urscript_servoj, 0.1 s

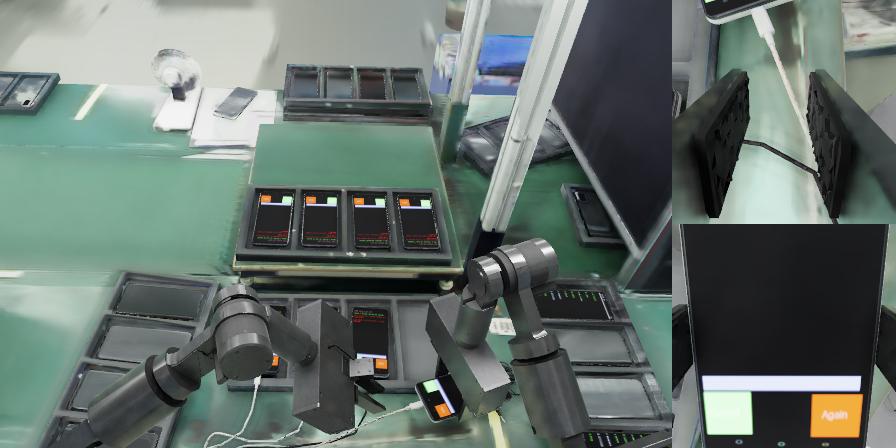R joints 143 -97 -107 -74 7 127 90, 475 -179 60, 2 -6 -100, -94 -34 0, 74. L joints -119 -97 147 -103 -36 87 19, 436 -38 115, 4 -61 -79, -100 0 -4, 24. Camera 23 47 914, 71 -2 -71, 0 -100 3
servoj([2.5005, -1.6933, -1.8700, -1.2975, 0.1291, 2.2153, 1.5758]) # right
rq_move(55) # right
servoj([-2.0758, -1.6865, 2.5613, -1.8038, -0.6227, 1.5110, 0.3388]) # left
rq_move(191) # left

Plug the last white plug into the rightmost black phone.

servoj([2.5747, -1.6740, -1.9110, -1.1802, 0.2231, 2.1577, 1.3467]) # right
rq_move(87) # right
servoj([-2.0499, -1.5576, 2.5079, -1.9570, -0.6866, 1.5672, 0.3406]) # left
rq_move(189) # left
